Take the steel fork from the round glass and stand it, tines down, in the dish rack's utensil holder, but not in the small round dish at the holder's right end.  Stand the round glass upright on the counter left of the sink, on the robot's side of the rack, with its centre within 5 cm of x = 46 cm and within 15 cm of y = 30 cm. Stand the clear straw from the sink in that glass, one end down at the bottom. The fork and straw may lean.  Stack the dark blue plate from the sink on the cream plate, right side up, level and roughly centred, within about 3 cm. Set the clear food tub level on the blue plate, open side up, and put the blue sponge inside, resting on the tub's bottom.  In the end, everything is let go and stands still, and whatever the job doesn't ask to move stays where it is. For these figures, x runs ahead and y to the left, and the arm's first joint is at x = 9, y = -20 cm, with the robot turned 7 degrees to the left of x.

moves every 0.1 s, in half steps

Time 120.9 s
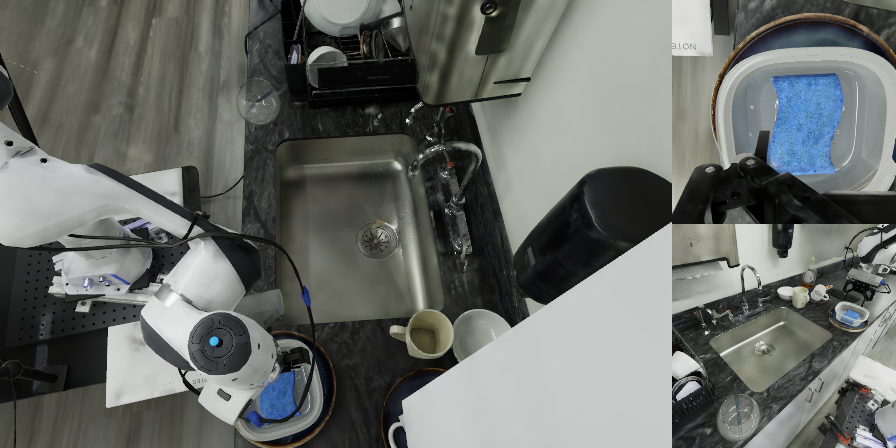C563 R469710282501600505597497523087e375597340

R478382524491496502500e376504449
R488386524495496496500e354508410
R495394524498496491500e342510381
R503410523502496489500e342512361
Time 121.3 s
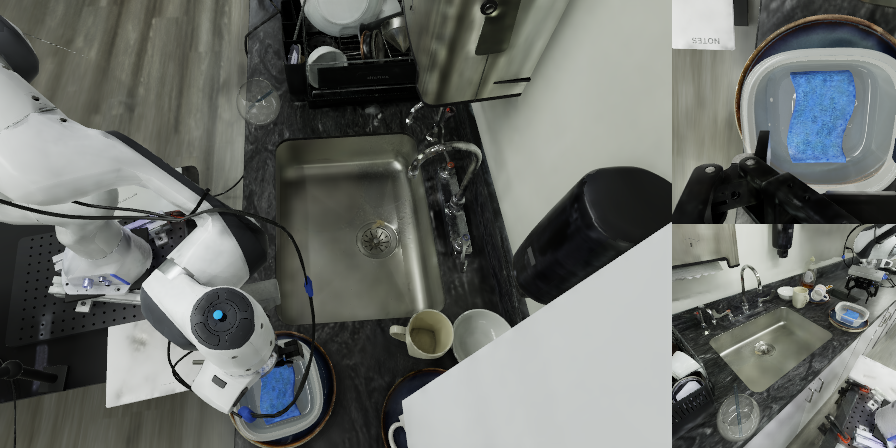C563 R466703282497600499597503523087e378596351

R505430524504496489500e346516346
R507450520507498490500e356518336
R508468517507498492500e369520331
R507486512506498495500e382522328
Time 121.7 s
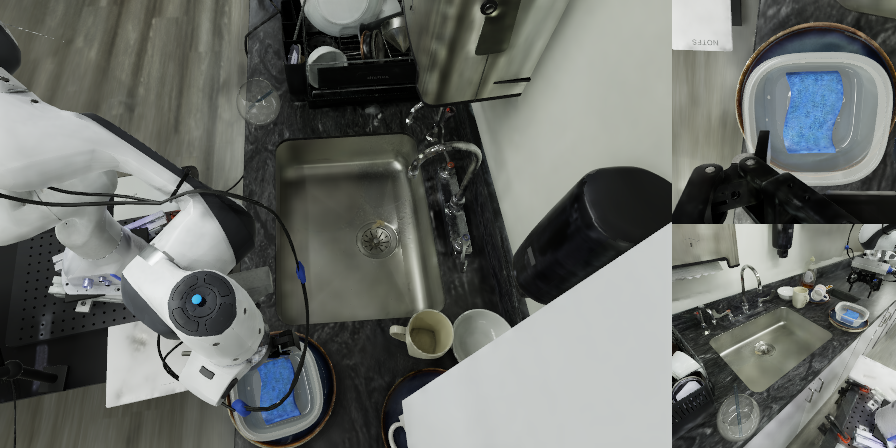C563 R466696284501600500597499523087e373594353

R508498507e392524328
R505504504e398526329
R507504502e401526329
R506504501e401526329
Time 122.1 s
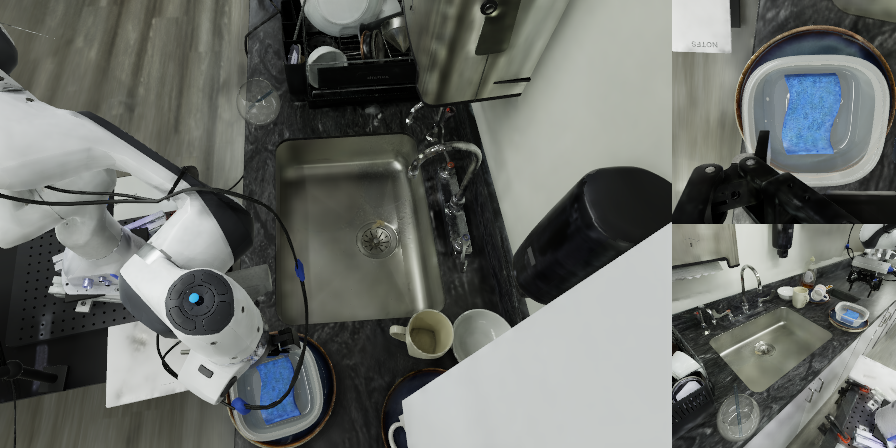C563 R466695285501600500597499524087e372594353

R507504502e401526329
R506506501e401526329
R507506500e402526331
R505504496e402526331
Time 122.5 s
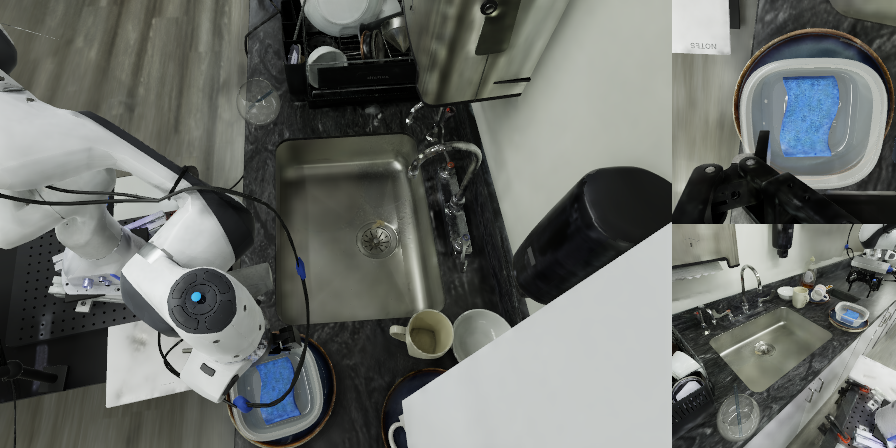C563 R466696286501600501597499524087e372594353

R504504495e400526332
R502500493e400526332
R502498493e399524333
R502498493e397524335
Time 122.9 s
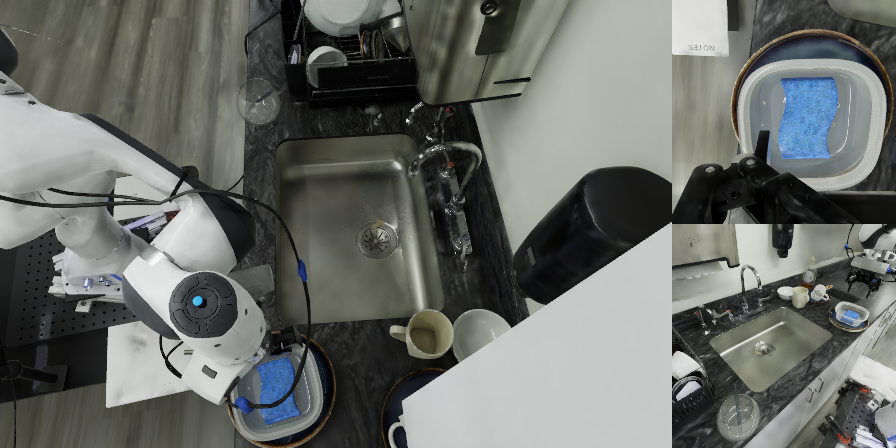C563 R467696286501600502597498524087e372594352

R501498494e397524337
R499498496e397524337
Re395524339
Re395524339
Re395524339
Re395524339
Re395524339
Re395524339
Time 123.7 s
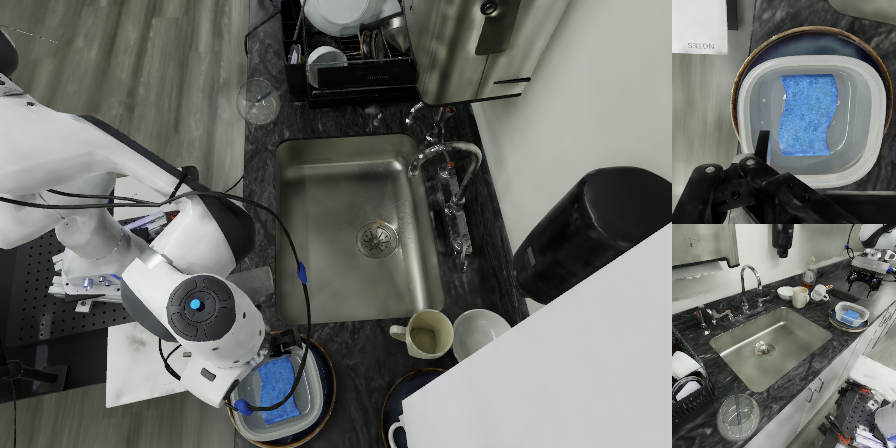C563 R467696285502600502597498524087e372595352

Re395524339
Re396524340
Re396524340
R501500504e396524340
R501500504e396524340
R502500506e396524340
R502500506e396524340
R502500506e396524340
R502500506e396524340
R501500504e396524340
Re396524340
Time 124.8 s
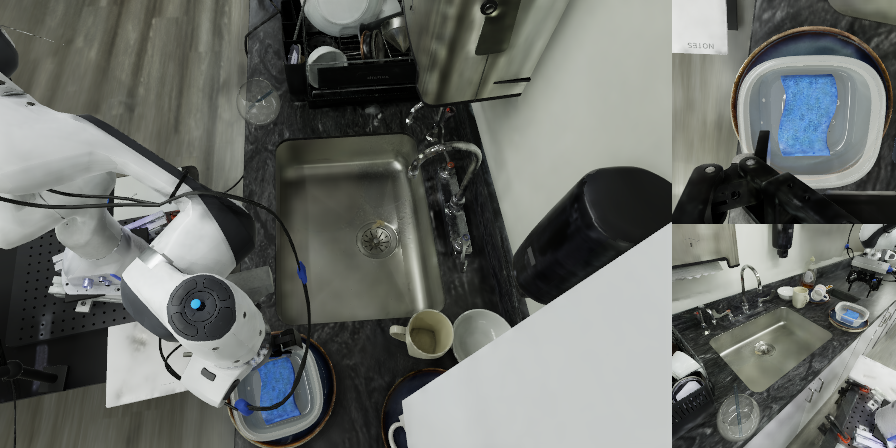C563 R467696285502600502597498524087e372595352

Re395524339
Re395524339
Re395524339
Re395524339
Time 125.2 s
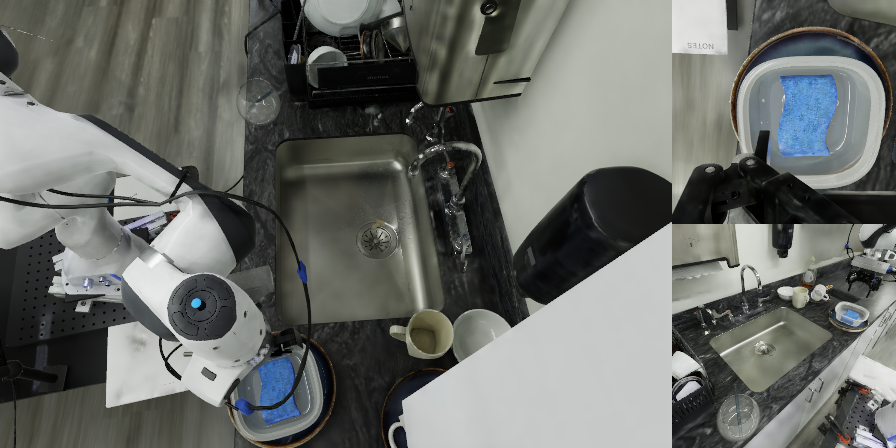C563 R467696285502600502597498524087e372595352

Re395524339
Re395524339
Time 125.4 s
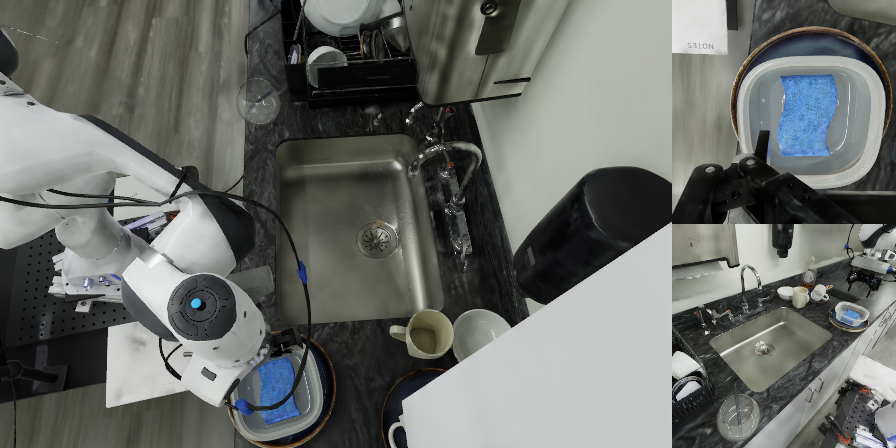C563 R467696285502600502597498524087e372595352

done
